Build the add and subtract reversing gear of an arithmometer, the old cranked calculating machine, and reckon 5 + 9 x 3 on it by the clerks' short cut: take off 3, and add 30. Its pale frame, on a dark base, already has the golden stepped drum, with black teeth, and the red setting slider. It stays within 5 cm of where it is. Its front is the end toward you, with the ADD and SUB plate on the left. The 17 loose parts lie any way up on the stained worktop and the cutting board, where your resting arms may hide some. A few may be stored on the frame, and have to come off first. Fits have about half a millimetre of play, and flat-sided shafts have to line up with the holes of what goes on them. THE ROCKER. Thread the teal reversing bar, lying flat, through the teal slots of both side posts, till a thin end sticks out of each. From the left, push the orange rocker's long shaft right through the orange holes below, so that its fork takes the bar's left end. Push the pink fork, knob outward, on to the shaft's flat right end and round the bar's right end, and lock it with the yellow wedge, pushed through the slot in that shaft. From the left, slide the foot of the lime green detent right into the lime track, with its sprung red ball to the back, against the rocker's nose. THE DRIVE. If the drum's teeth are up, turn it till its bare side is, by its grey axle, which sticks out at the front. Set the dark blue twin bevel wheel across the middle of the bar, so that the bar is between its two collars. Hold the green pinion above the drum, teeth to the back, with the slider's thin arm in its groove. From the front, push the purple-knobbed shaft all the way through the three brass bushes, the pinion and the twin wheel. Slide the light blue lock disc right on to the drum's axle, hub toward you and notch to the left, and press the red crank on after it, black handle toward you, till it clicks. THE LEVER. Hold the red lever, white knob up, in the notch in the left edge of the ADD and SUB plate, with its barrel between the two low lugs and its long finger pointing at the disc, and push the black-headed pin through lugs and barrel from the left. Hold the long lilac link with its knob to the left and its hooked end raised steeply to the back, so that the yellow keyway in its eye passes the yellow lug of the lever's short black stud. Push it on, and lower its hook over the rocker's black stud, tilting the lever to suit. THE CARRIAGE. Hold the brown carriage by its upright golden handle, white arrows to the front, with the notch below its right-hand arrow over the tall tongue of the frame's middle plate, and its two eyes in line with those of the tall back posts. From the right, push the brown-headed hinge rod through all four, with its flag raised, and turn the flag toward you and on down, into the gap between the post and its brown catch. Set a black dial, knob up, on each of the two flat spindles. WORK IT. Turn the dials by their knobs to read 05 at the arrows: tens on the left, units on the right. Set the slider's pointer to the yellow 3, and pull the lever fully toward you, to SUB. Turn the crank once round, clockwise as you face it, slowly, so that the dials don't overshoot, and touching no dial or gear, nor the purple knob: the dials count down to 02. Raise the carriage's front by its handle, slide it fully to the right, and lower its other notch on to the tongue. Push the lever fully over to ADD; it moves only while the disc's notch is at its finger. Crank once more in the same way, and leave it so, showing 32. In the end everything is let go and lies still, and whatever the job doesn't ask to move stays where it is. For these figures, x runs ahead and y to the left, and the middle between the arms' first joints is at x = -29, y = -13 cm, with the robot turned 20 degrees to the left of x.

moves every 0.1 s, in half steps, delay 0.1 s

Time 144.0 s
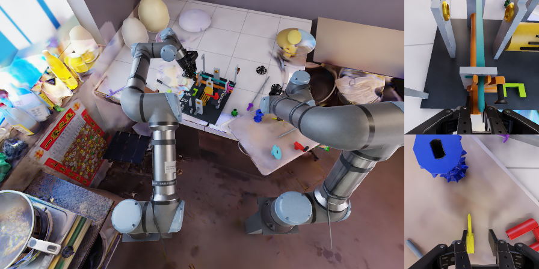C562 R603762415499600500529500596039 L486757482543588481458501409018

R505496510
R505496510
R505496510
R505496512
